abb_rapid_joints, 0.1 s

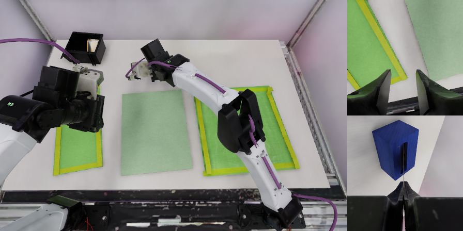R joints 39 145 131 -37 24 -67, 540 11 88, 70 7 -71, 70 10 70, 0. L joints -16 68 63 -54 -1 -1, 258 237 170, 50 -12 -86, -25 -97 0, 35. Camera 3 8 709, 45 -1 -89, -1 -100 1
T_ROB_R: MoveAbsJ [38.5,145.3,131.5,-36.5,23.6,-66.7], vmax, fine, tool0;
T_ROB_R: g_MoveTo 0.4;
T_ROB_L: MoveAbsJ [-15.8,68.1,62.8,-53.6,-1.5,-1.0], vmax, fine, tool0;
T_ROB_L: g_MoveTo 35.2;

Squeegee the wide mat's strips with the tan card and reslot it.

T_ROB_R: MoveAbsJ [39.2,136.7,126.2,-41.5,22.5,-66.0], vmax, fine, tool0;
T_ROB_R: g_MoveTo 0.0;
T_ROB_L: g_MoveTo 36.1;
